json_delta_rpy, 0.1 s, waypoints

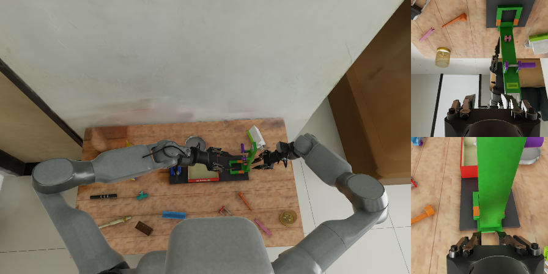R 487 -275 44, 1 59 -81, 100 -1 0, 28. L 425 -143 271, 2 -87 -50, 100 3 0, 50. Camera 48 -18 1272, 44 -2 -90, -4 -100 0

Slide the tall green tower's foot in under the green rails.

{"right": {"position": {"x": 2.9, "y": 1.5, "z": -1.3}, "rotation": {"roll": -0.2, "pitch": 0.1, "yaw": -0.5}, "grip": 0.30}, "left": {"position": {"x": -3.6, "y": 3.5, "z": 1.0}, "rotation": {"roll": -0.1, "pitch": 0.1, "yaw": -0.4}, "grip": 0.57}}
